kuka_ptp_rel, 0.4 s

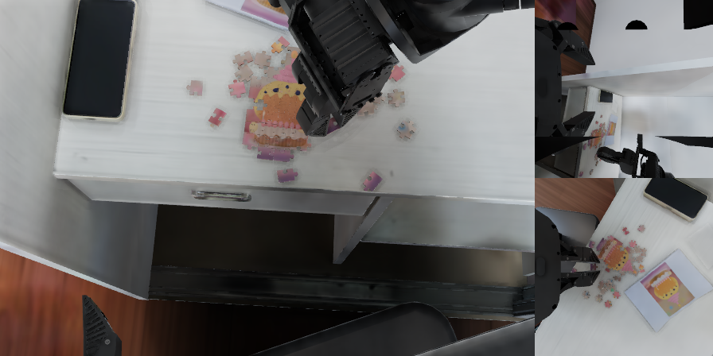R joints -86 -41 108 -103 -152 29 -63, 379 -116 49, 1 -1 -100, 20 -98 1, 19. L joints 71 9 11 -143 10 -9 -8, 267 234 157, 95 -15 -26, -16 -99 -2, 108. Camera 149 33 797, 24 -7 -97, -30 -95 0

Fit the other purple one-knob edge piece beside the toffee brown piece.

R: PTP_REL {A1 5.45, A2 0.06, A3 -2.44, A4 -7.34, A5 -4.02, A6 -26.85, A7 -6.30}
R: GRIP(15.7)
